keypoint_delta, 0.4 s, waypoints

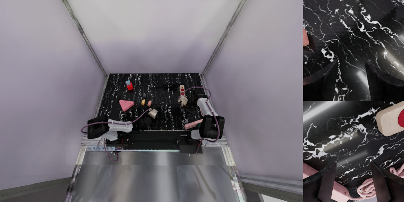R 324 879 424, -23 95 21, 41 -10 91, 61. L 14 864 353, 58 36 73, 78 2 -63, 49. Camera 964, -1 86 50, 100 2 0

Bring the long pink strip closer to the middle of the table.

R474480460580493412505527435 L500500500503500497496500503
